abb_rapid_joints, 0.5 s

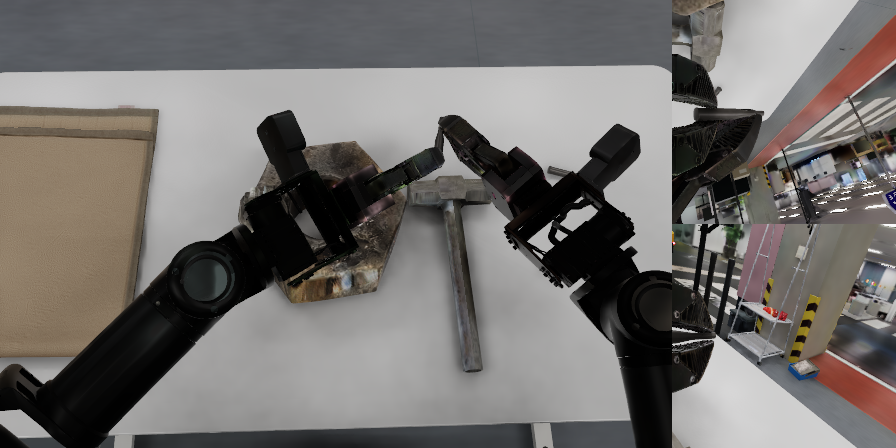R joints -11 -23 3 -96 -98 32 -21, 606 -173 175, 83 45 -33, -11 -45 -88, 8. L joints -34 16 -47 -86 101 17 19, 557 -150 174, 58 -75 -32, -11 -46 88, 13. Camera 149 -4 864, 42 -3 -91, -2 -100 2
T_ROB_R: MoveAbsJ [-11.4,-22.9,2.8,-95.9,-98.4,32.4,-21.0], vmax, fine, tool0;
T_ROB_R: g_MoveTo 7.9;
T_ROB_L: MoveAbsJ [-33.9,15.8,-47.5,-85.9,101.1,16.7,19.2], vmax, fine, tool0;
T_ROB_L: g_MoveTo 12.7;

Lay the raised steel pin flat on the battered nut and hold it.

T_ROB_R: MoveAbsJ [-11.2,-22.9,2.8,-96.2,-98.4,32.3,-21.0], vmax, fine, tool0;
T_ROB_R: g_MoveTo 29.7;
T_ROB_L: MoveAbsJ [-33.9,15.8,-47.7,-86.0,101.0,16.5,19.1], vmax, fine, tool0;
T_ROB_L: g_MoveTo 0.0;
